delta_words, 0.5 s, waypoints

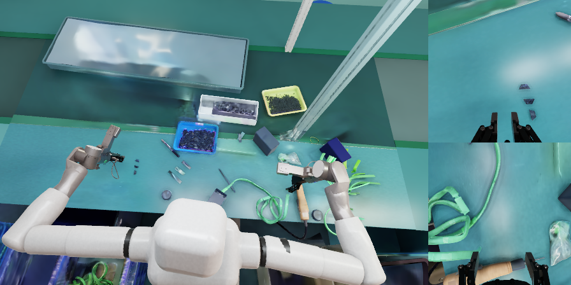R 363 1097 254, -24 97 6, 23 -1 97, 69. L -455 1147 387, 11 94 32, 94 0 -34, 19. Camera 1250, 1 93 38, 100 -1 0

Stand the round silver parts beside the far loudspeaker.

R right 149 down 65 near 113 tipnear 1 cw 2 tipright 3 open 1 L open 1
